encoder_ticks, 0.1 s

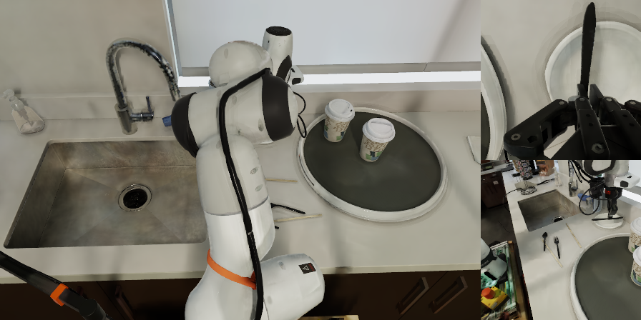R joints 18 33 -31 -98 21 127 10, 668 -96 50, 2 1 -100, 51 86 2, 11. Camera -241 36 913, 65 -2 -76, -4 -100 0
2258,2423,1694,936,2286,3493,2157,11

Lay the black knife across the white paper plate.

2259,2453,1692,977,2292,3467,2207,0
